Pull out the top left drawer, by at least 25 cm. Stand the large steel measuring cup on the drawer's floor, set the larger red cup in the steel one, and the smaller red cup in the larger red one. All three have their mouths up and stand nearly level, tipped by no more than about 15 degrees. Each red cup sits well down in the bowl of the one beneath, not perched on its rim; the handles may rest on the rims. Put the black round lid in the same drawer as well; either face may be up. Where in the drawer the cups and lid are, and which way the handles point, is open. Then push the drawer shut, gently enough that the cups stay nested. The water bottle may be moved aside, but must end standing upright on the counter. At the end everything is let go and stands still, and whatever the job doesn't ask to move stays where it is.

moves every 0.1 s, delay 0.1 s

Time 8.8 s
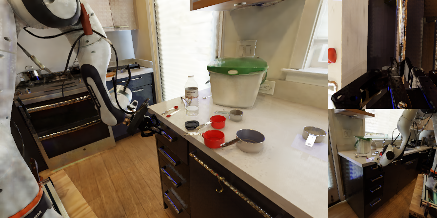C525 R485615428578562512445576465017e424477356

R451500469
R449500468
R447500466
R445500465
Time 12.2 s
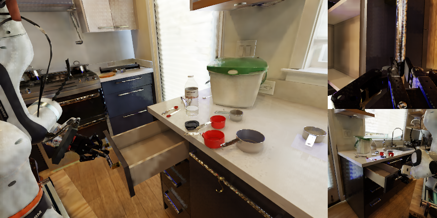C525 R426615391578561513446576465017e394465341

R502499501
R502499501
R502499501
R502499501
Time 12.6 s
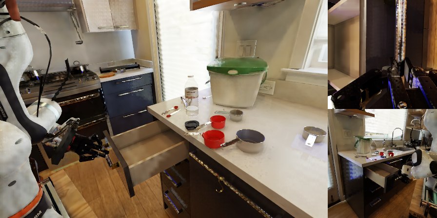C525 R425615391578561513445576466017e394465341

R502499501
R502499501
R502499501
R502499501
R502499501500500499520
R502499501500500499520
R502499501500500499520
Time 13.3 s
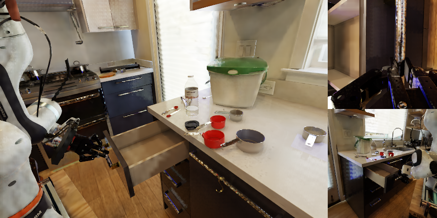C525 R425615390578562512445576466021e394465341

R502499502500499499511
R502499502
R502499502
R502499502
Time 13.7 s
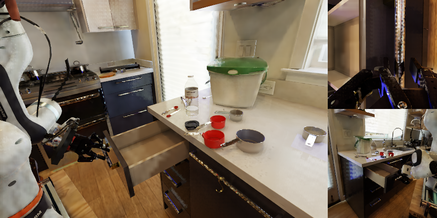C525 R425615390578562512445576467037e394465341

R502500502
R501500502
R501500502
hold
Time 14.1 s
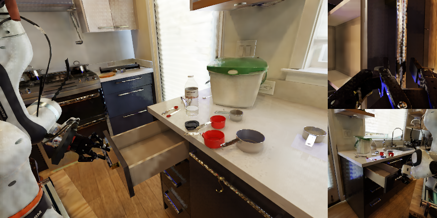C525 R426615391578561512445577467037e394465341

hold
R493493499499500501500
R486484498
R486472499493502507500
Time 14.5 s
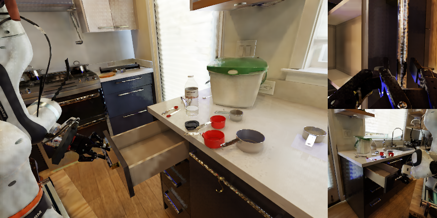C525 R426614391578561512446577466037e394465339

R486461502489502513500
R497455510487501517500
R508453516487501519500
R519460519488500519500
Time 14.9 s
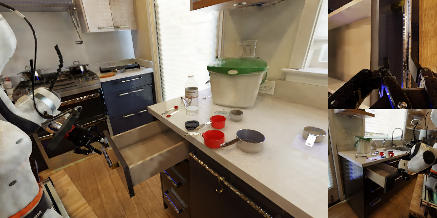C525 R424606391572569499436566460037e389463327

R524468521488500519500
R522479521490500517500
R527487517494500516518
R533493513498501515518
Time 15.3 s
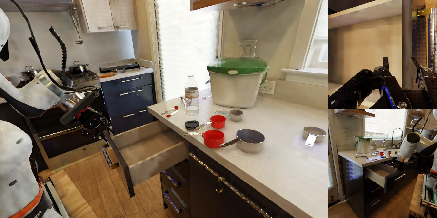C525 R433595396561579490426551455038e388462316

R538496509501502514515
R527499507501501511505
R528499507503501511527
R529498508504501511527
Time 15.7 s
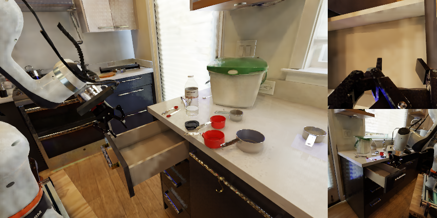C525 R445593397552585488421543457056e391462316

R536497508505502512524
R529498507504501509514
R531499508504501510505
R532500510505502510500
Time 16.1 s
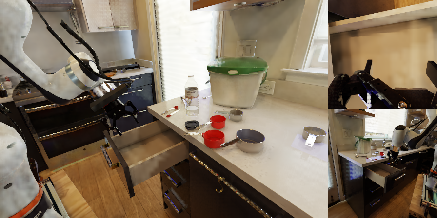C525 R456591397545589491417538460082e393462315

R538500510505502512500
R531501510504502510500
R534501510504501510500
R536501511504501510500
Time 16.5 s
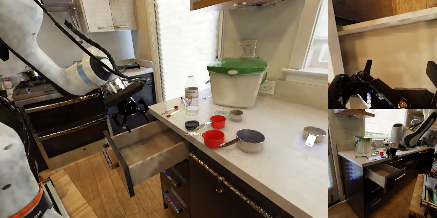C525 R466589398537593493413533464082e396462316

R542500512505502511500
R534502511504501508500
R537502511504502508500
R538502511504502509500
